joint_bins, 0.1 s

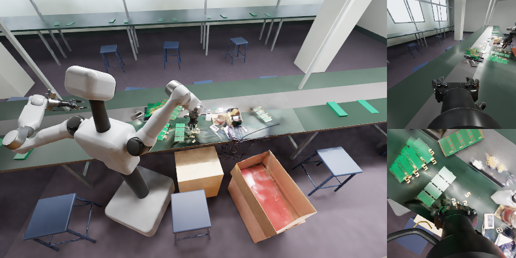R joints -104 -64 28 95 88 -14 -36, 472 -327 46, 5 8 -100, 89 -46 1, 26. L joints 135 -38 -112 -94 -50 18 70, 298 568 188, 72 -40 -57, -49 -87 -1, 88. Camera -377 -656 1115, 61 23 -76, 35 -94 0

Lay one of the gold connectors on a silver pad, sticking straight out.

117 125 131 112 119 132 117 71 128 128 128 128 128 128 128 255
